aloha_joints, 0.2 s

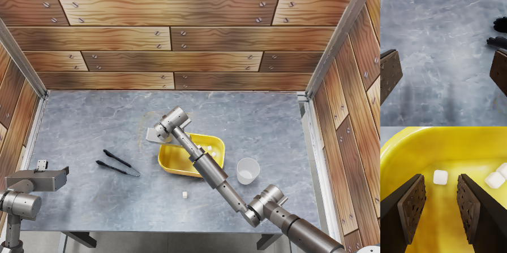R joints 160 -123 -87 -48 -11 93 50, 527 36 52, 33 -7 -94, -19 -98 1, 27. L joints 93 113 -87 -137 7 94 -11, 373 437 146, 59 -1 -81, 0 -100 1, 78. Camera -34 -44 1188, 49 1 -87, 1 -100 -1
[1.623, 1.977, -1.514, -2.394, 0.127, 1.642, -0.192, 1.00, 2.788, -2.140, -1.515, -0.841, -0.192, 1.616, 0.881, 0.35]

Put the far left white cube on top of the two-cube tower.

[1.627, 1.976, -1.522, -2.393, 0.120, 1.638, -0.188, 1.00, 2.776, -2.139, -1.520, -0.824, -0.195, 1.583, 0.886, 0.33]
